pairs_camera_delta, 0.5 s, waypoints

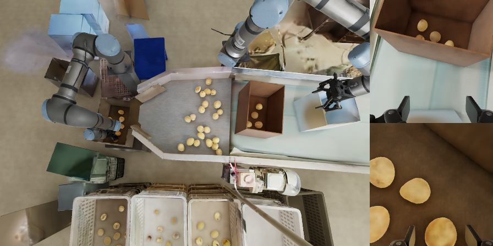R -569 84 1706, 35 1 94, 55 81 -21, 67. L 634 -111 982, -35 20 91, -9 -98 18, 75. Camera 1725, -1 -19 -98

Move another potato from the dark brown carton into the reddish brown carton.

R: position x=+0 y=-1 z=-7 grip=-66 | L: position x=-197 y=-16 z=+8 rotation rx=-1.0 ry=-15.3 rz=+5.2 grip=-1
